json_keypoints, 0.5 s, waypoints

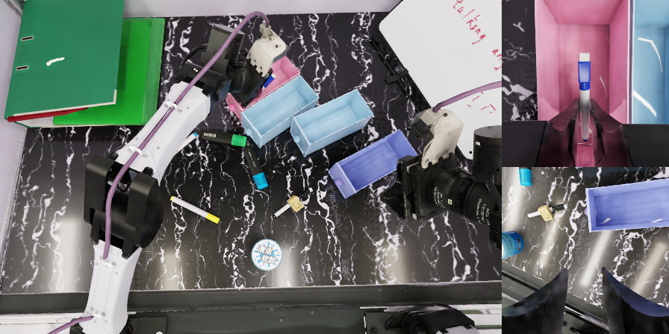R 254 -219 204, 48 37 -79, 38 -90 -19, 34. L 537 4 48, 40 -60 -69, -82 -57 2, 9. Camera 141 26 762, 27 0 -96, -2 -100 -1
{"right": {"points": [195.9, -263.3, 299.0, 243.6, -194.3, 209.1, 264.4, -243.6, 198.7]}, "left": {"points": [489.2, 76.8, 131.0, 525.0, -3.9, 48.5, 549.0, 12.5, 47.9]}}

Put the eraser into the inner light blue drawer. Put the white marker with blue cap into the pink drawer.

{"right": {"points": [249.8, -134.9, 229.7, 253.2, -95.4, 113.1, 283.1, -141.4, 111.3]}, "left": {"points": [484.5, 78.6, 152.3, 514.3, -5.5, 69.0, 550.4, 19.7, 68.1]}}
